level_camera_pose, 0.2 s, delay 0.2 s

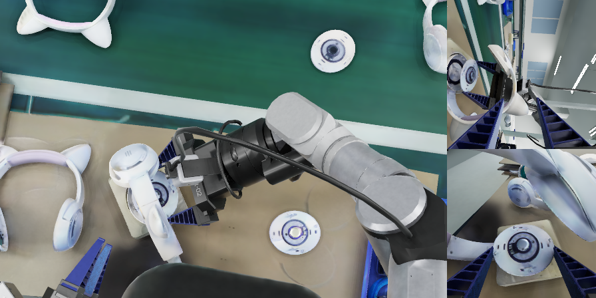R -107 1095 150, -82 50 -28, -30 5 95, 88. L -174 956 56, 39 8 92, -4 -99 11, 50. Camera 1160, 0 98 20, 100 0 0
R473774288418550472470505595088 L456739264539508592496401511050

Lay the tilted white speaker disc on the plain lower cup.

R471775287418550471470505595072 L456739264539508592496401510050
